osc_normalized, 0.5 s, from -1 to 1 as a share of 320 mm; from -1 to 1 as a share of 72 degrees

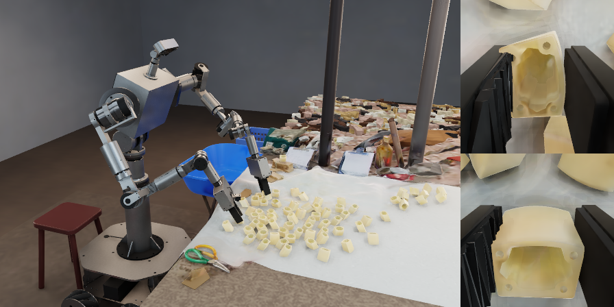R 478 -240 32, 47 16 -87, 34 -94 1, 35. L 521 16 39, 33 -6 -94, 62 -74 27, 23. Camera 967 -1676 858, -32 88 -34, 94 34 0

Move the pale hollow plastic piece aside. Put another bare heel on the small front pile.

[-0.051, 0.143, 0.204, 0.000, 0.002, 0.002, 1.00, -0.092, 0.203, 0.152, -0.011, -0.008, 0.071, 1.00]
